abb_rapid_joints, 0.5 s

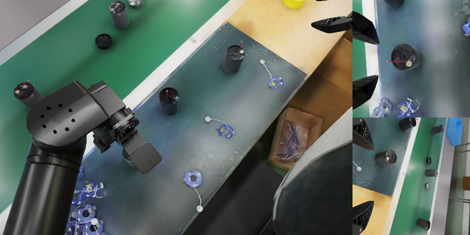R joints 31 -7 -61 -139 -3 42 79, 269 -442 224, 77 32 -55, 38 -92 -1, 92. L joints -65 45 -75 -98 -39 -41 -76, 443 142 119, 17 -1 -99, 10 99 0, 59. Camera 175 217 792, 26 -29 -92, -75 -66 0
T_ROB_R: MoveAbsJ [30.8,-6.5,-60.6,-138.8,-2.5,42.3,78.6], vmax, fine, tool0;
T_ROB_R: g_MoveTo 92.4;
T_ROB_L: MoveAbsJ [-65.2,44.6,-75.4,-97.6,-39.4,-41.4,-75.8], vmax, fine, tool0;
T_ROB_L: g_MoveTo 59.2;

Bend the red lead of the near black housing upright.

T_ROB_L: MoveAbsJ [-64.2,45.2,-75.4,-98.2,-40.4,-41.1,-74.9], vmax, fine, tool0;
T_ROB_L: g_MoveTo 39.5;
